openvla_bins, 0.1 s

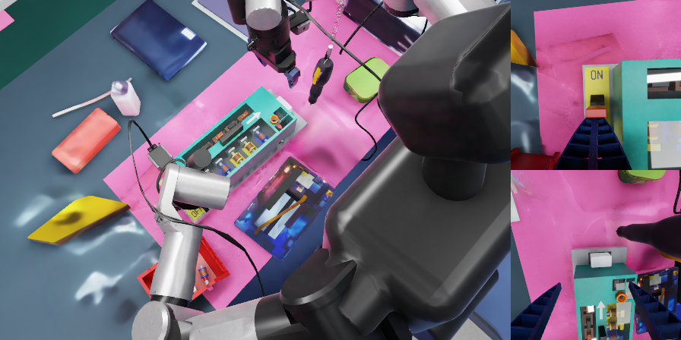R 52 -236 1108, 16 32 93, 67 66 -34, 89. L -184 50 1101, -25 6 97, 73 -65 23, 0. Camera 1150, 0 -33 -94

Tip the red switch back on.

128 128 128 128 128 128 225 124 125 132 128 128 128 0
